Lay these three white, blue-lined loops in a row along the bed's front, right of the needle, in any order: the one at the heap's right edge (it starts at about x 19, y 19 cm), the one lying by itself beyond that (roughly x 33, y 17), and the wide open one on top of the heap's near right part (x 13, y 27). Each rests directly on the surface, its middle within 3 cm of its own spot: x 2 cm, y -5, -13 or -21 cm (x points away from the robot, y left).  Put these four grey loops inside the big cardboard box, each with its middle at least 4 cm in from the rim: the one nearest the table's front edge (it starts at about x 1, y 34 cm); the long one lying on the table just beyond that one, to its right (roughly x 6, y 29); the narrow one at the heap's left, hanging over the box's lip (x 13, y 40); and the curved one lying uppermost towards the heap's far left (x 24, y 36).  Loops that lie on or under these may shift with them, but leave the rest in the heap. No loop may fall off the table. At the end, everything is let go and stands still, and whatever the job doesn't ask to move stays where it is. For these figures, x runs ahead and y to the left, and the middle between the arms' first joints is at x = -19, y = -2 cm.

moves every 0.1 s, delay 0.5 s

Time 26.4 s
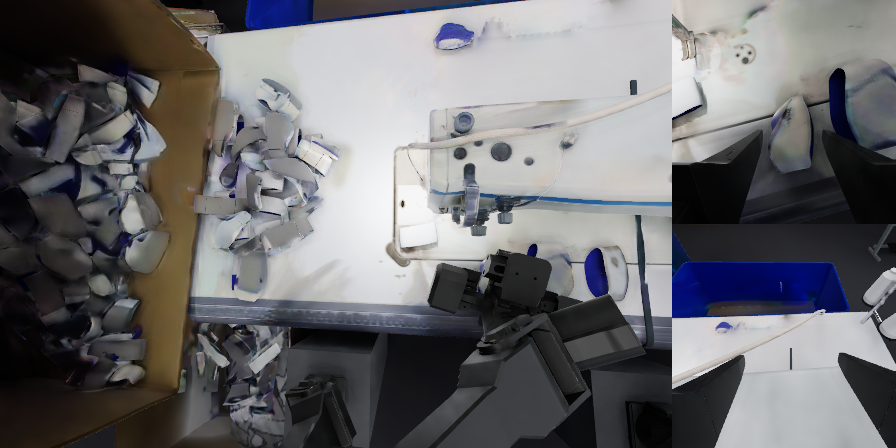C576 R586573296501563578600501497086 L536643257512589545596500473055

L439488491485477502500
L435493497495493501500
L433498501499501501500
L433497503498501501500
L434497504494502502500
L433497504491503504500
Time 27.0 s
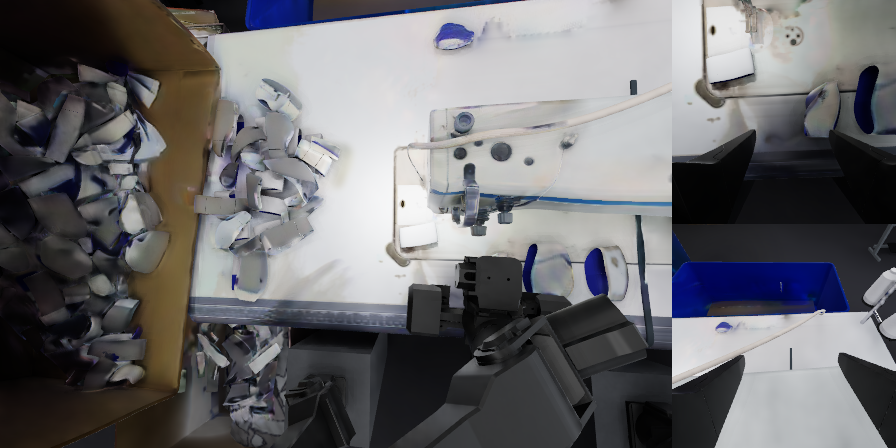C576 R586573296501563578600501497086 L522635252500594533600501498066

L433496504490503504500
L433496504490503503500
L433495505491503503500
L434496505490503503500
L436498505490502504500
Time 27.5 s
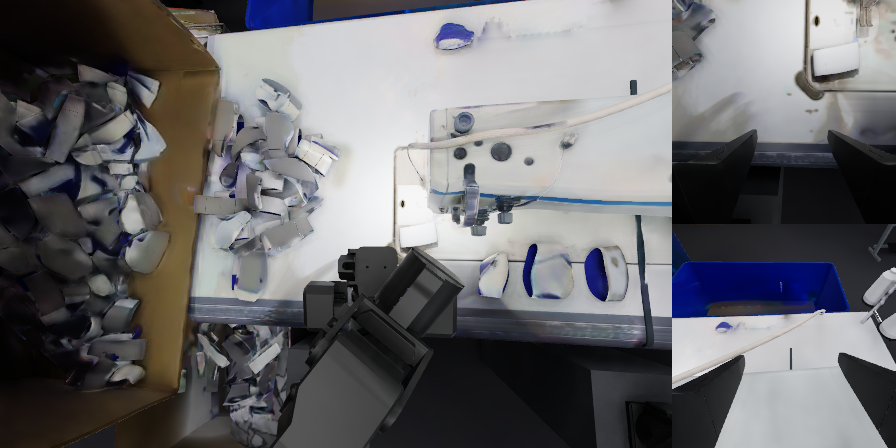C576 R586573296501563578600501497086 L489632253498597526600503499065

L438500505491503504500
L452505503492502503500
L466510502493502502500
L484508501496501501500
L494502501
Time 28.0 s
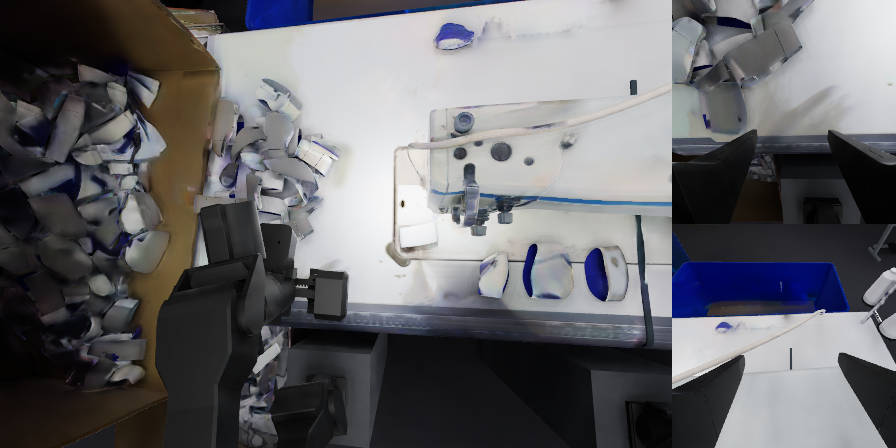C576 R586573296501563578600501497086 L456631255494599509600506493065

hold
hold
hold
L498509500
L495518500
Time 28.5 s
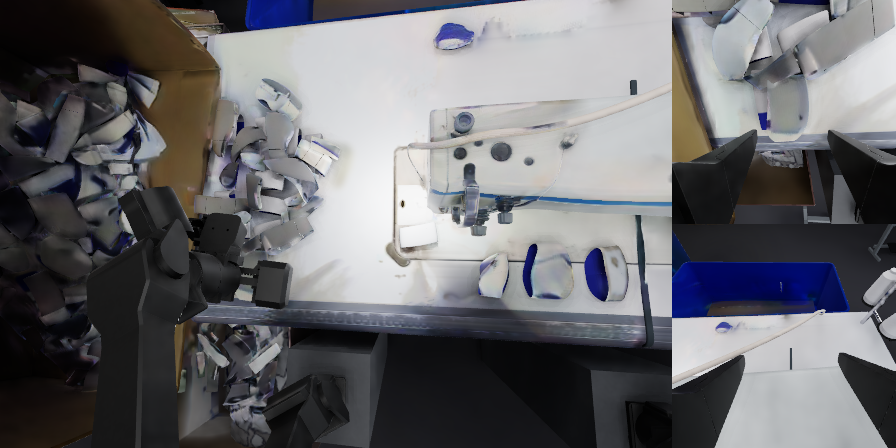C576 R586573296501563578600501497086 L438634256490600498599509489065

L495523499
L496522500
L498520500
L498518501
L499511500500500500495
L500504501500500500495
L500501500500500500495
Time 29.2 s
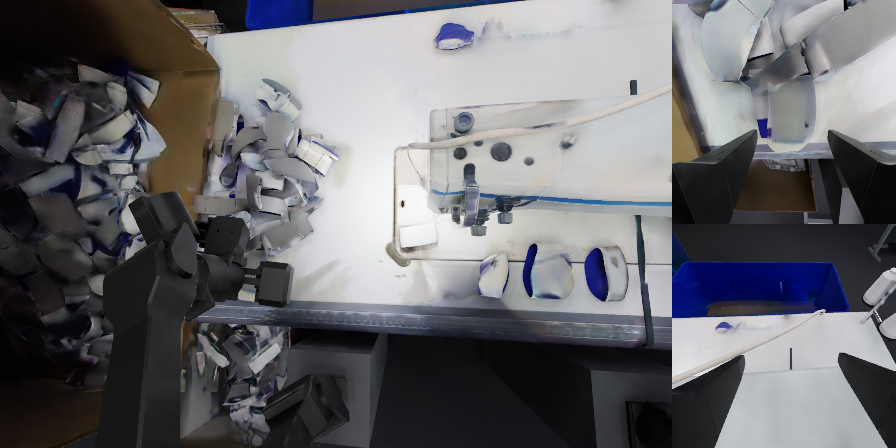C576 R586573296501563578600501497086 L436640256490600498599509490065

L500500500500500500495
L499500500500500500495
L500500501500500500495
L500500500500500500495
L500500500500500500495
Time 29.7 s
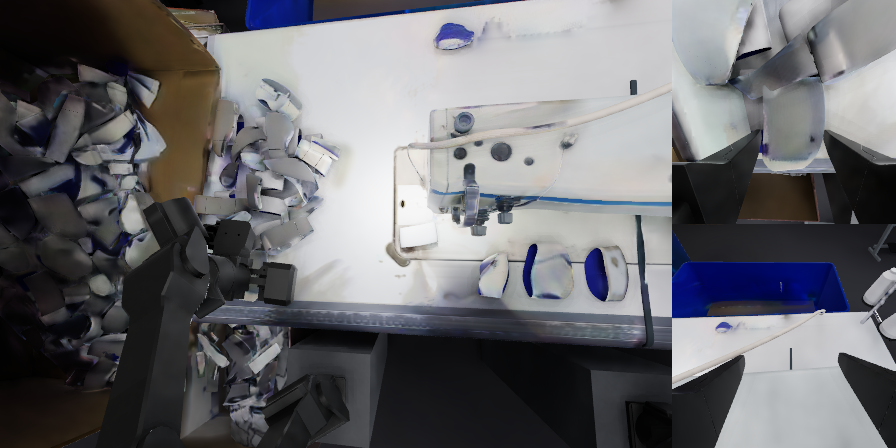C576 R586573296501563578600501497086 L435646256490600498599509490058

L500492498500500500495
L499483497500500500495
L498474495500500500495
L498471492500500500508
L498474492
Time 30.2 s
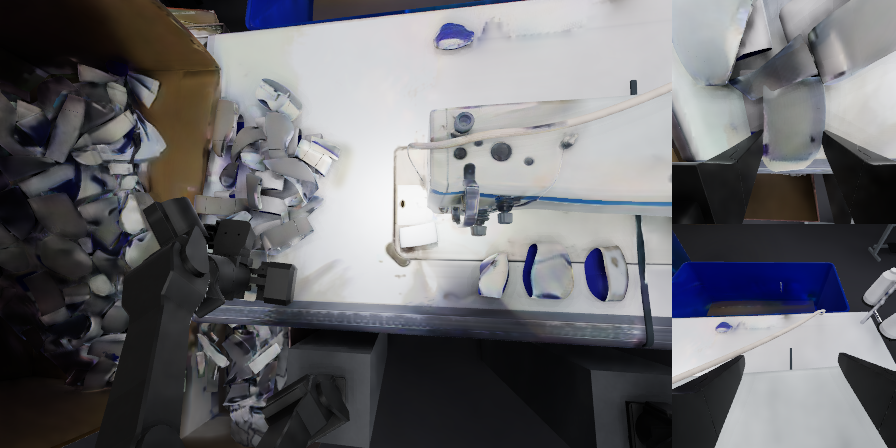C576 R586573296501563578600501497086 L435646256490600498599509490050

L497479493
L498489496
L500496499
hold
hold
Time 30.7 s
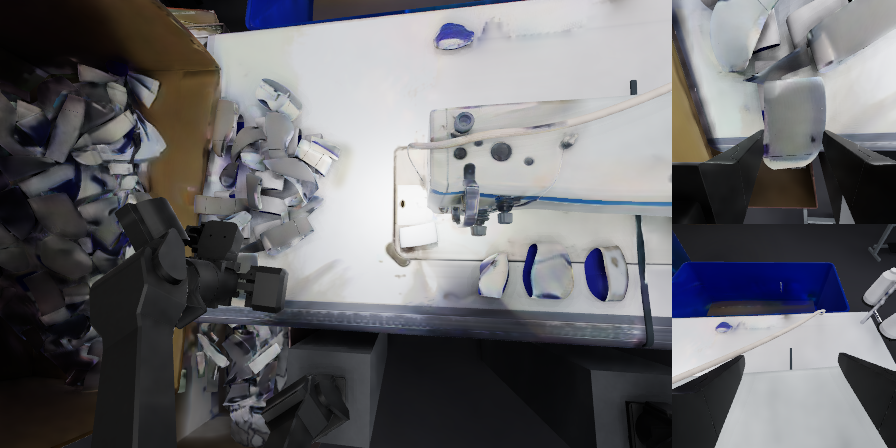C576 R586573296501563578600501497086 L435636254491600498599509490050

hold
hold
hold
L489499498
L478499497500498501500
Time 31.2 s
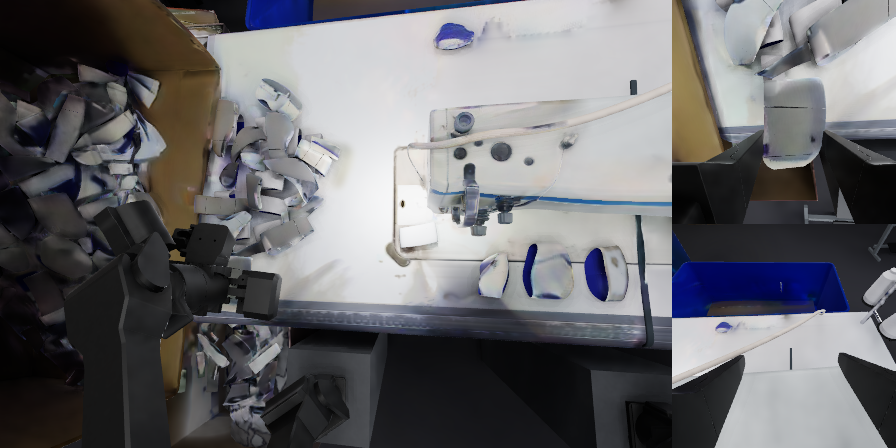C576 R586573296501563578600501497086 L434632253491600498599509490050

L461498495500496502500
L450497494500495502500
L445497492500495502500
L445497492500496501500
L448498492500497501500
L450499493
L461507495
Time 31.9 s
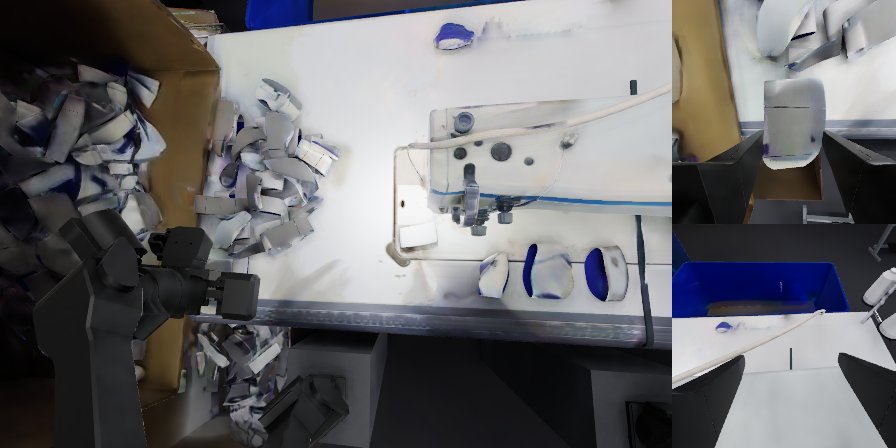C576 R586573296501563578600501497086 L423631251490599498599510494050

L470511497
L484517499
L491518499
L497512500500500500515
L499505500500499500515
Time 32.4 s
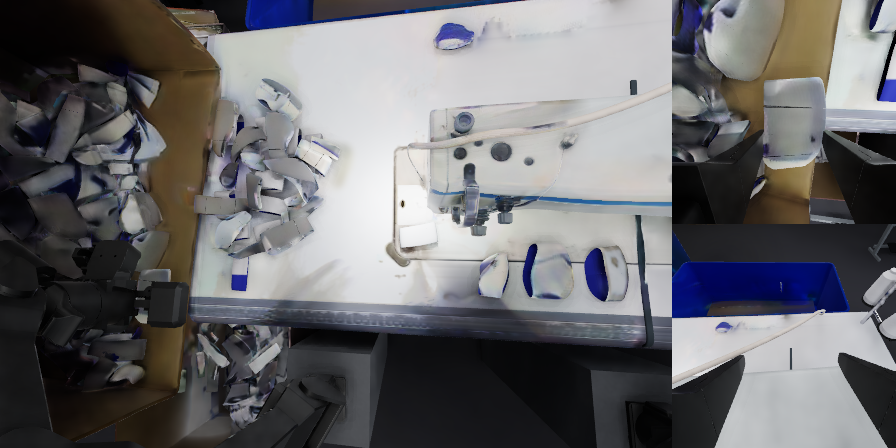C576 R586573296501563578600501497086 L397631247488599498599512499050

L500500500500499500508
hold
hold
hold
hold
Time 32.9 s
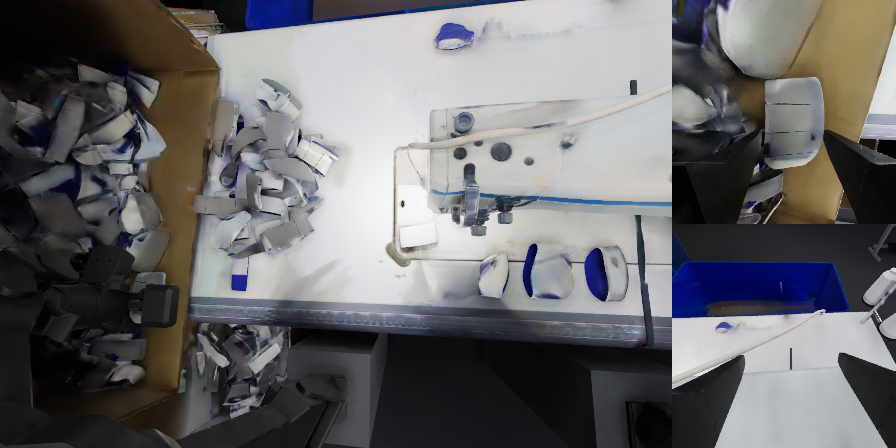C576 R586573296501563578600501497086 L391638247488599498599512499062

L502489500
L504477500
L508471509499509500495
L514474517498517499495
L520484531498531498495
L523493538498541497495
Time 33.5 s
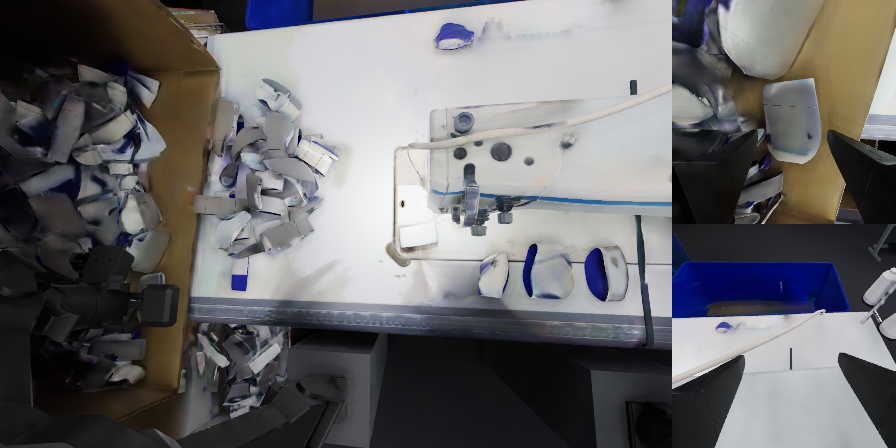C576 R586573296501563578600501497086 L391637247488599498599512500064

L525498543497546497495
L525500544497545497496
L525500544496545497495
L525500544496545497500
L525502542496545497500
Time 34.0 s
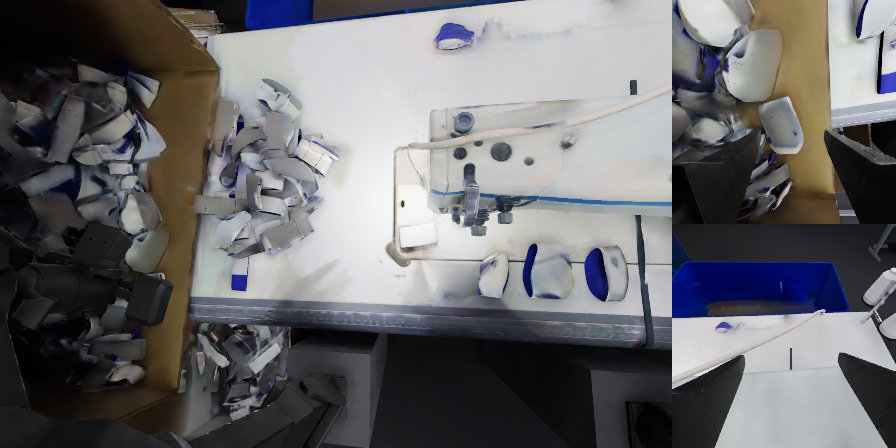C576 R586573296501563578600501497086 L398626255490599499595510470054

L525504542497545497500
L518508532498537497500
L514511524498529498500
L506507511499514499500
L502503504499505499500
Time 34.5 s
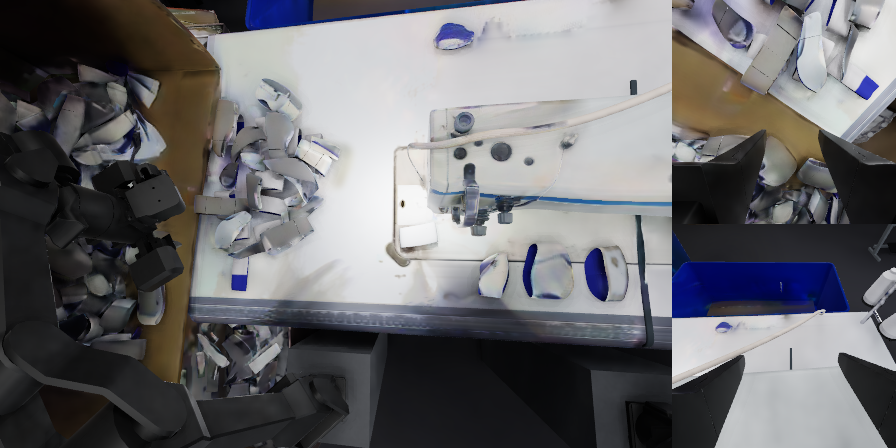C576 R586573296501563578600501497086 L411626276496600500545502411047

hold
hold
hold
hold
hold
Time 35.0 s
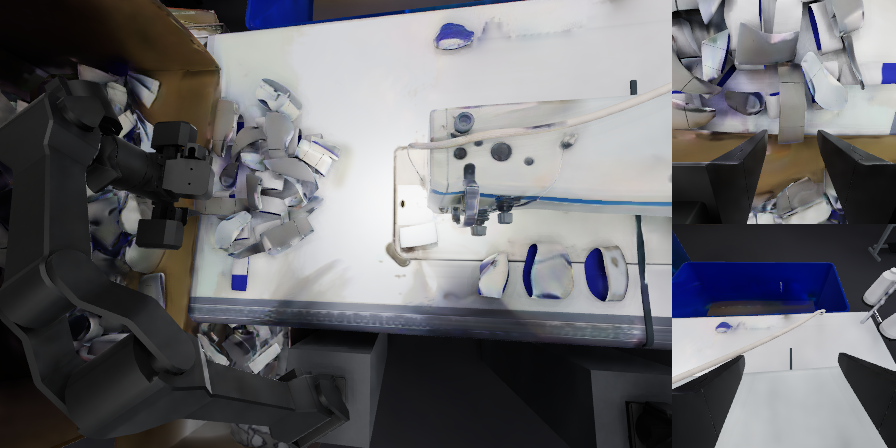C576 R586573296501563578600501497086 L418630288500600498497498400045

L500510499
L498519499
L498523498
L499522499
L500520500
L500518500
L500510500501500501495
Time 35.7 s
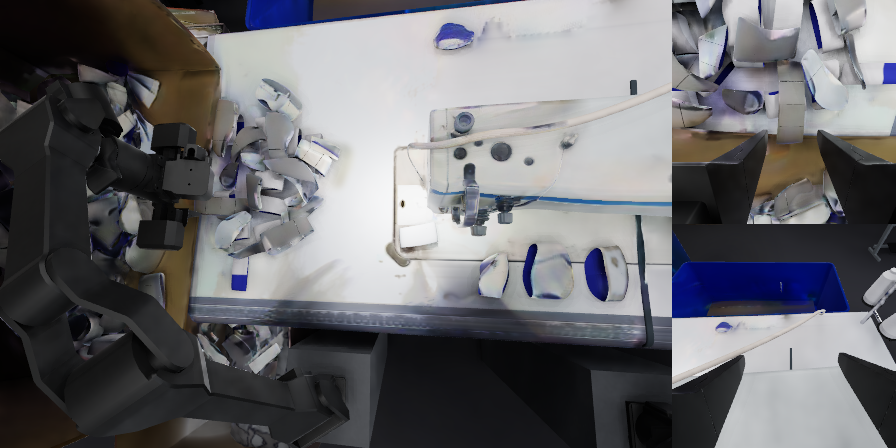C576 R586573296501563578600501497086 L418632287500600498498498400045

L500503500501500501495
L500501500500500500495
L500501499499500500495
L500501499499500500495
L500501500500500500495
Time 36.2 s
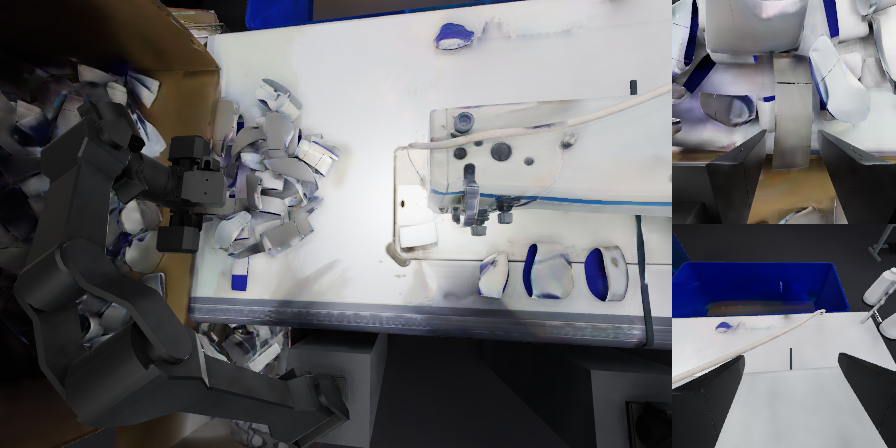C576 R586573296501563578600501497086 L418641287500600498498498400044

L499500499500500500495
L500501499499500500495
L500491500500500500495
L499482500500500500495
L498472501500500500495
